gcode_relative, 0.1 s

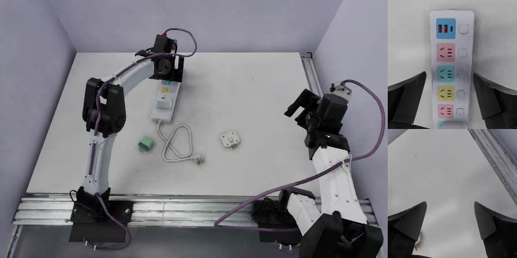R 297 -373 157, 84 -23 -50, -40 -87 -29, 87. L 543 108 61, 62 -9 -78, -15 -99 -1, 87. Camera -148 -24 836, 49 2 -87, 1 -100 -2

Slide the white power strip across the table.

T2 G91 G1 X0.2 Y-0.1 Z-3.3 A0.0 B0.0 C0.0 S87.0
